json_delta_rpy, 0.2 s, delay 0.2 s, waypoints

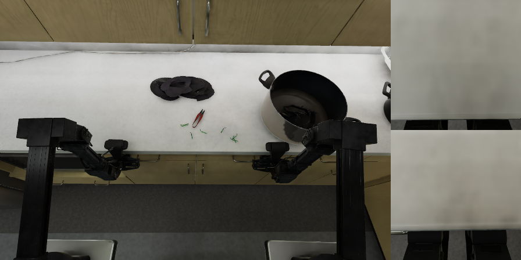R 415 -331 -110, 65 -1 -76, -1 -100 0, 10. L 413 304 -117, 63 1 -78, 0 -100 -1, 11. Camera 97 -4 766, 46 -1 -89, 1 -100 1

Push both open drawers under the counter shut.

{"right": {"position": {"x": 2.9, "y": -0.1, "z": 1.6}, "rotation": {"roll": 0.0, "pitch": 0.1, "yaw": 0.0}}, "left": {"position": {"x": 0.6, "y": -0.1, "z": 0.7}, "rotation": {"roll": 0.0, "pitch": -0.2, "yaw": 0.0}, "grip": 0.13}}
